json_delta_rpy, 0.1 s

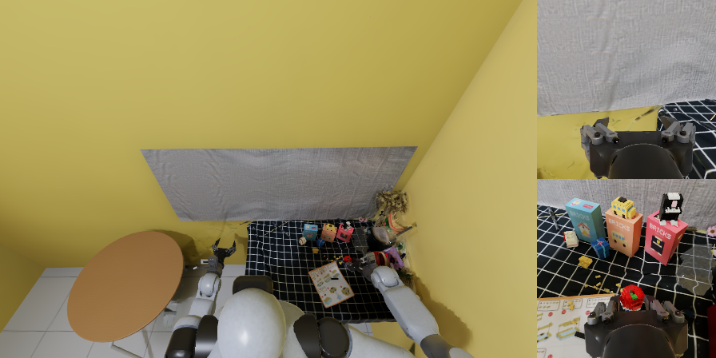R 399 -460 67, 62 17 -76, 28 -96 1, 41. L 536 207 77, 95 -13 -30, -14 -99 0, 90. Camera -112 -43 1232, 70 0 -71, -2 -100 -2

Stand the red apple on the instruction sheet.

{"right": {"position": {"x": -10.7, "y": 25.2, "z": -0.4}, "rotation": {"roll": 0.2, "pitch": 0.3, "yaw": 0.8}, "grip": 0.00}}
